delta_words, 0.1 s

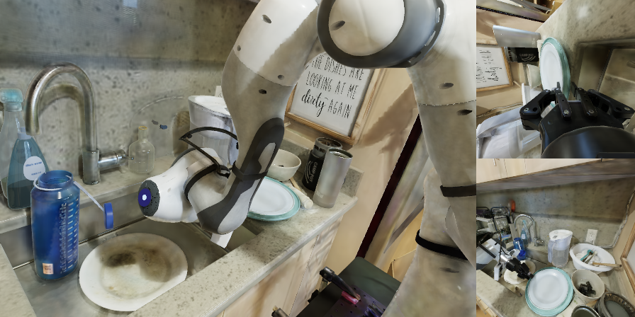R 78 474 715, 57 44 69, -27 90 -34, 31. Camera 661, 7 41 91, 99 -17 0

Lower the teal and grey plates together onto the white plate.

R left 1 down 7 away 5 tipaway 0 close 31
